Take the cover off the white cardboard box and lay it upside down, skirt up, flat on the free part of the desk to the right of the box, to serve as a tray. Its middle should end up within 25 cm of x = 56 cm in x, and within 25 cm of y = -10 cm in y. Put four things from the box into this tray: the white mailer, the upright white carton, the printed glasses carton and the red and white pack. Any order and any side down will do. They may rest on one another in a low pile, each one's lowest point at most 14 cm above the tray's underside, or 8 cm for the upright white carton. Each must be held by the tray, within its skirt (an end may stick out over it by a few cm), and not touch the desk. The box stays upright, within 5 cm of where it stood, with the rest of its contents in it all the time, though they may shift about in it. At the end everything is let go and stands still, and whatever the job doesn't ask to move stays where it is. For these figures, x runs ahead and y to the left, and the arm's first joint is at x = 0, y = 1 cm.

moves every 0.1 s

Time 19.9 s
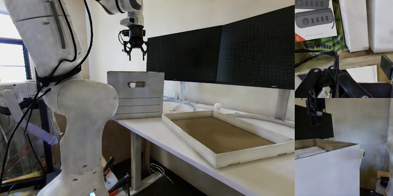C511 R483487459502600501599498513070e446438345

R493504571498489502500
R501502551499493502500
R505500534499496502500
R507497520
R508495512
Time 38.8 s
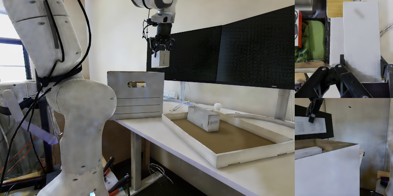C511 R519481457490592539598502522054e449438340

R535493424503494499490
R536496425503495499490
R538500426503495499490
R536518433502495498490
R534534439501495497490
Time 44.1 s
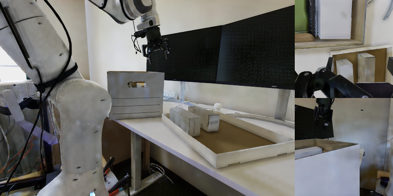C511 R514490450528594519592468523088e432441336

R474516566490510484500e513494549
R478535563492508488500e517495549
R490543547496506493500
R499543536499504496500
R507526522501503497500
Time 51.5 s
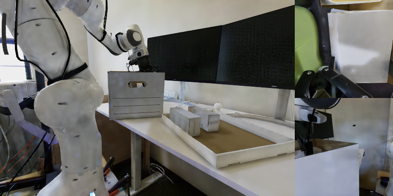C511 R505522470531595506593468518083e427444362

R492505500499499507490
R492505500499499507490
R492506500499499506490
R492506500499499506490
R494494500499499506490
R495482500499499506490
R496461502499499506490
R497441504500499505490
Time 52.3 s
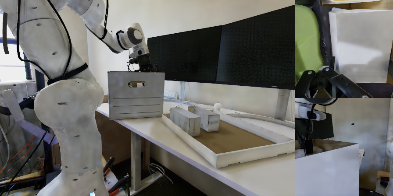C511 R505519470528596504594471518082e428444363

R497417509500499504490
R494404512501499503490
R492398512
R492397510
R492397505
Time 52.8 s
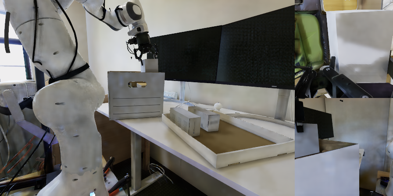C511 R502487473526596505595473518081e432443363

R491399501
R513420481500499502490
R535441463
R556465446500499503490
R566482437499497503490
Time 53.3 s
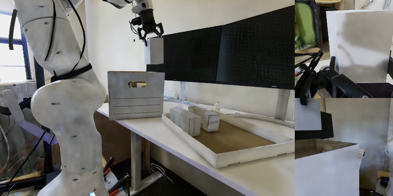C511 R512464464525597505595474519081e439441364

R565492435499496503490
R561497435499496502490
R558499435500497501490
R557499436500497500490
R558505437501497499490
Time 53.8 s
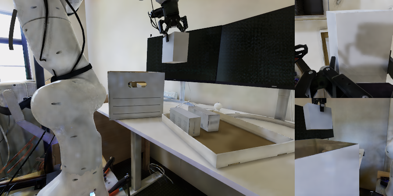C511 R536464442521598504595479522081e443440360

R560512439501496499490
R559525441501497499490
R557536444501497499490
R555545447501497499490
R553549449501497499490
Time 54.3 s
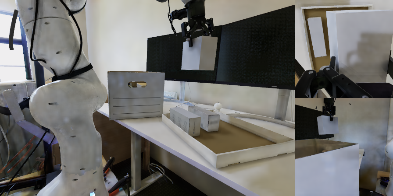C511 R559473419520598505595479524081e446439358

R553550449
R553550449500497499490
R553549448
R554549448
R555550448499497499490
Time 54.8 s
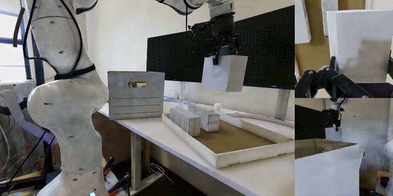C511 R582496398519598506595480525081e456439355

R556551448499497499490
R552557453499497499490
R549563457498497499490
R534571471498497499490
R522577483498497499490
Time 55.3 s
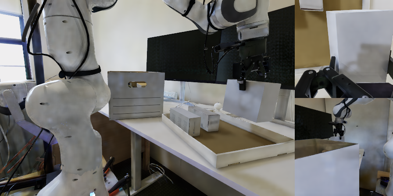C511 R599520382518598507595481526081e470440352

R511566493498497499490
R504552497498498498490
R501534498497498497490
R500523499497498497490
R500511500497498497490
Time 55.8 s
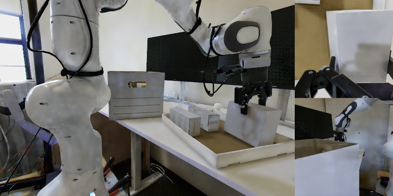C511 R601539381517598507595482527081e477442351

R500503501498498498490
R500501501498499498514
R500500500498499498508
R500500500498499498508
hold
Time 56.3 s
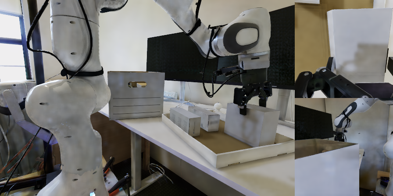C511 R601540381518598507594481527088e477442351

hold
hold
hold
R499498499
R499498498
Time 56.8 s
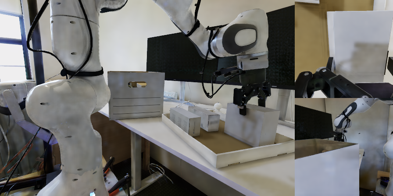C511 R601540381519598506594480529088e477442351

R499499498
hold
hold
hold
hold
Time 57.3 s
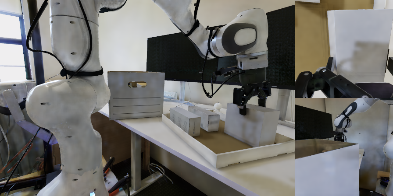C511 R601540381519598506594480528088e477441351

hold
hold
R498485500
R496469499
R491446503
R486428507
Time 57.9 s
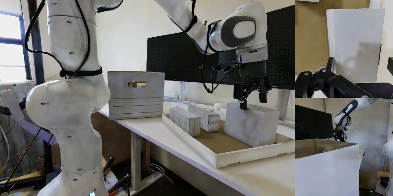C511 R600532381521598504594479528088e473441352

R465430522501500507500
R447440536502501512500
R432456547502501516500
R426467552501501517500
R425473553501501517500
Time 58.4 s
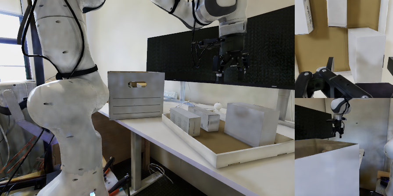C511 R580512393508600503596491527088e460439355

R425474552502501516500
R425474551502501516500
R425473551502501516500
R425472551502501516500
R425471552502501516500
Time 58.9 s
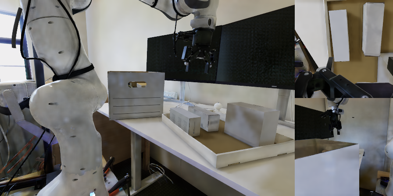C511 R551503410491600503597508524088e450439356

R425471552501501517500
R425471552501501517500e498500499
R425471552502500517500e502500499
R425470552502500517500
R425472552502501518500
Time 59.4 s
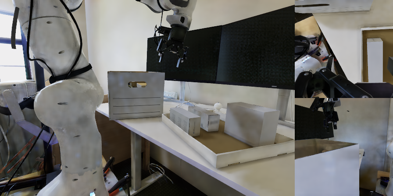C511 R525495426476597503595523522088e445439356

R425474552501501518500
R424480552501501520500
R423484553501500522500
R422489553501500524500
R423492554501500525500
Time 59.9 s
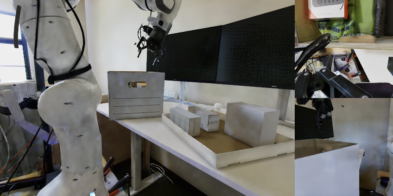C511 R493490446455589504588544518088e445439357

R424494554501500526500
R423495553500500526500
R425503551500500523500
R427512550501500519500
R439519545502500513500
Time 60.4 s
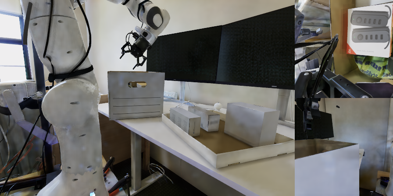C511 R465493463435576503575564516088e448439359

R450522538502500509500
R469513526502500506500
R484502517503500505500
R494494512503500505500
R498491510503500505500
